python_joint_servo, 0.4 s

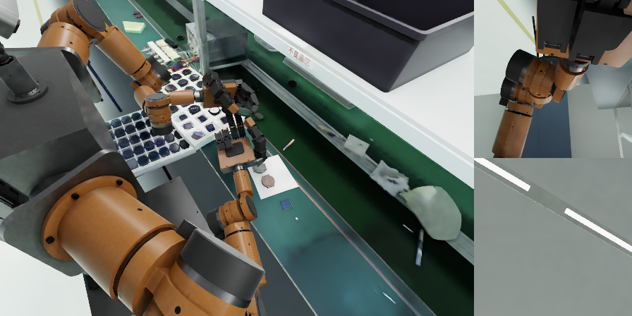R joints 110 -89 43 85 -10 -7 16, 398 -61 264, 13 19 97, 23 -96 15, 70, tips -97 -70 152, -119 -143 154, -93 -161 152, -38 -90 42, -19 -109 34. L joints -121 -97 -31 89 -124 72 -146, 416 -48 273, -19 -98 -9, 77 -9 -63, 44, tips -92 72 150, -109 131 149, -73 135 149, -37 90 42, -18 109 35. Camera 70 -559 823, 32 51 -80, 84 -54 0
right.servo_j([1.919, -1.554, 0.752, 1.475, -0.174, -0.118, 0.284])
right.gripper.move(0.070)
right.move_thumb(-0.097, -0.070, 0.152)
right.move_index(-0.119, -0.143, 0.154)
right.move_middle(-0.093, -0.161, 0.152)
right.move_ring(-0.038, -0.090, 0.042)
right.move_little(-0.019, -0.109, 0.034)
left.servo_j([-2.118, -1.694, -0.541, 1.553, -2.171, 1.265, -2.543])
left.gripper.move(0.044)
left.move_thumb(-0.092, 0.072, 0.150)
left.move_index(-0.109, 0.131, 0.149)
left.move_middle(-0.073, 0.135, 0.149)
left.move_ring(-0.037, 0.090, 0.042)
left.move_little(-0.018, 0.109, 0.035)

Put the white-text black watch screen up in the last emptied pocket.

right.servo_j([1.902, -1.565, 0.760, 1.455, -0.181, -0.095, 0.272])
right.gripper.move(0.068)
right.move_thumb(-0.097, -0.071, 0.152)
right.move_index(-0.119, -0.144, 0.154)
right.move_ring(-0.038, -0.091, 0.042)
left.gripper.move(0.042)
left.move_ring(-0.037, 0.091, 0.042)
left.move_little(-0.019, 0.109, 0.035)
